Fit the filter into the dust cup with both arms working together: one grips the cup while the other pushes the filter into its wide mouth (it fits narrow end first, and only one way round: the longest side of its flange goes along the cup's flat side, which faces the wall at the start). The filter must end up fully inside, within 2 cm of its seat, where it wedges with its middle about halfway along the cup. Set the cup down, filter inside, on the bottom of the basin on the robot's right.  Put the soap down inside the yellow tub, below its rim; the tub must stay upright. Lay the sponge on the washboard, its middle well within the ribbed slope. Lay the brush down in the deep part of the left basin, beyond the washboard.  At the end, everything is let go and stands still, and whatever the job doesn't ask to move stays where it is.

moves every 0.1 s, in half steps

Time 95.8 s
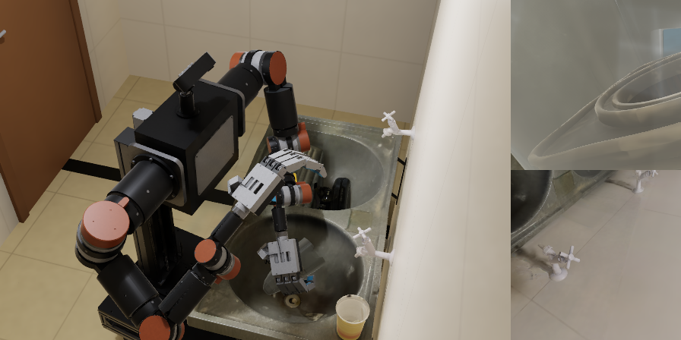C542 R525802568562577516423563496109e438854491 L537947611552570549550521416049e526882707 E500543

L497520499501498502490
L495534498502494504489
L492544498502492504489
L493536499501494502488
L496526500
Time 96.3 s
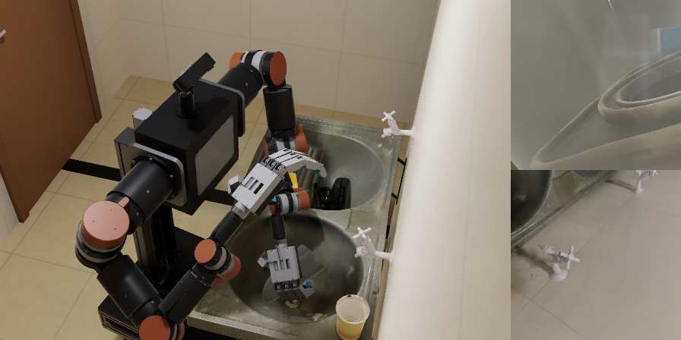C542 R525802568562577516423563496109e438854491 L536956611548571552553523419045e523882705 E500543

L498516501
L500508500
L500504500
hold
hold
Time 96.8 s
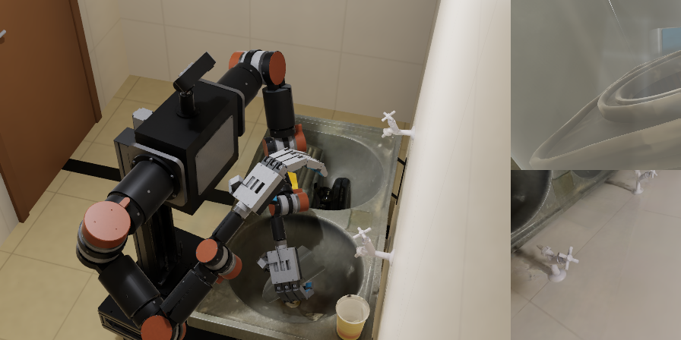C542 R525802569562577516423563496109e439854491 L536958611547571552554523419045e523882705 E500543

hold
hold
hold
hold
hold
hold
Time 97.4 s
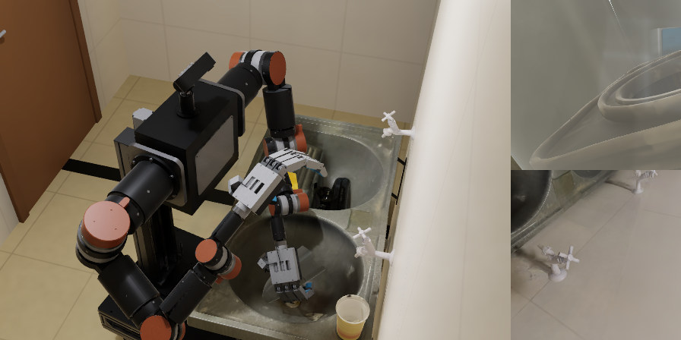C542 R525802569562577516423563496109e439854491 L536958611548571552554523419044e523882705 E500543

L498502501501500502514
L498502501501500502505
hold
hold
L501500502
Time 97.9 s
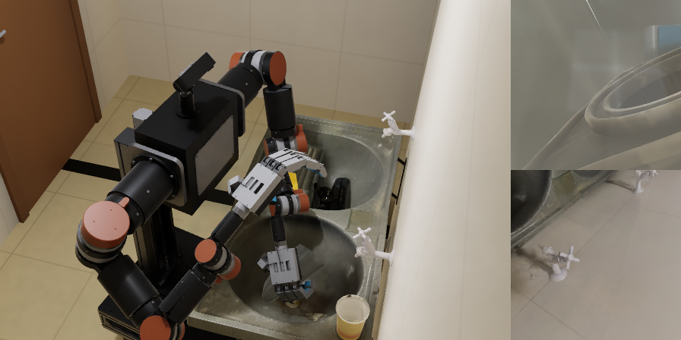C542 R525802569562577516423563496109e439854491 L536958611547571552553524419041e523882704 E500543

hold
hold
hold
L500498500500500500525
L499498498500500500525
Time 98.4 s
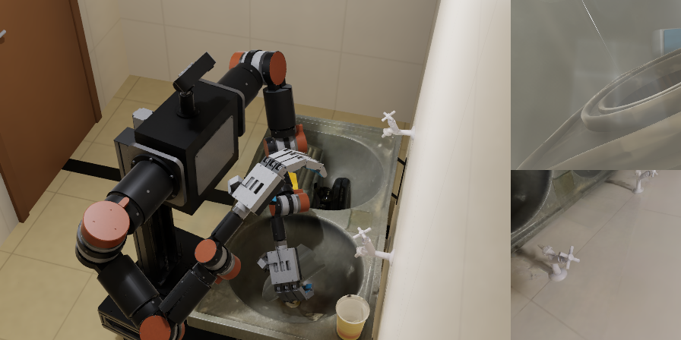C542 R525802569562577516423563496109e439854491 L536958611547571552553524419056e523882704 E500543

L499498498500500500520
L499498498500500500512
L499498498500500500515
L499496498500500500511
L499496498500500500513
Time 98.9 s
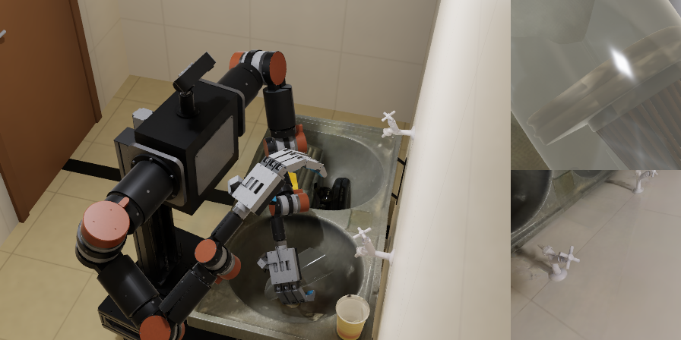C542 R525802569562577516423563496109e439854491 L536958611547571552553524419081e523881704 E500543

L499498498500500500511
L495490496500500500513
L494482494500500500509
L492472490500500500509
L489466488500500500507
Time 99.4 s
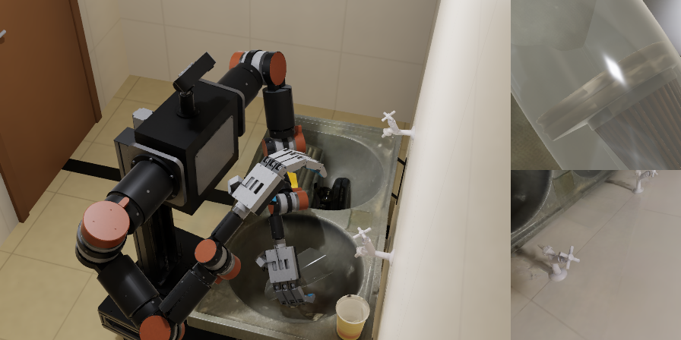C542 R525802569562577516423563496109e439854491 L534953609548571552553524419099e522881703 E500543

L486456483497500499508
L486450483496502502506e505494493
L481430483495504503500e517494498
L482414485492506502500
L479406503489508506500
